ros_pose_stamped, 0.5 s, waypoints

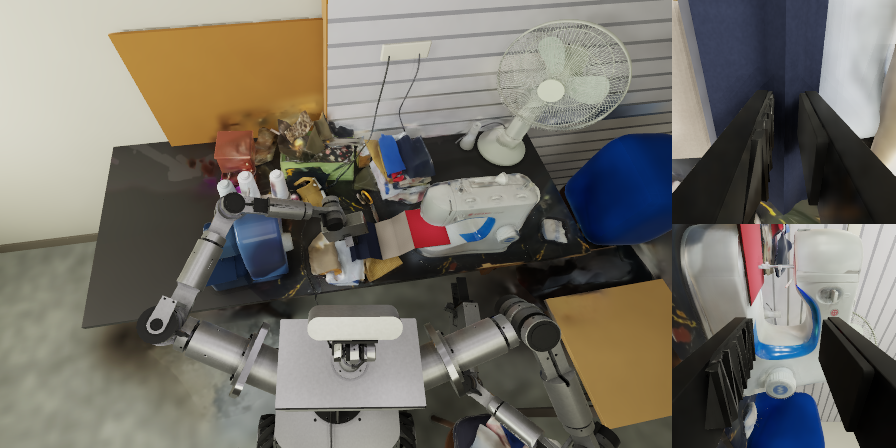R 208 -375 152, 100 -4 0, 0 0 100, 40. L 404 -50 65, 4 -29 -96, -12 95 -29, 14. Camera -157 48 1233, 48 -3 -88, -1 -100 2
right_pose: {position: {x: 0.2078, y: -0.3754, z: 0.1525}, orientation: {x: 0.511, y: 0.488, z: 0.490, w: 0.510}}
right_gripper: {position: 0.0403}
left_pose: {position: {x: 0.4039, y: -0.0498, z: 0.0652}, orientation: {x: -0.061, y: 0.987, z: -0.147, w: 0.010}}
left_gripper: {position: 0.0144}

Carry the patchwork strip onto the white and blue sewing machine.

right_pose: {position: {x: 0.2085, y: -0.3764, z: 0.1508}, orientation: {x: 0.510, y: 0.490, z: 0.489, w: 0.511}}
right_gripper: {position: 0.0404}
left_pose: {position: {x: 0.4039, y: -0.0488, z: 0.0593}, orientation: {x: -0.061, y: 0.989, z: -0.136, w: 0.007}}
left_gripper: {position: 0.0000}
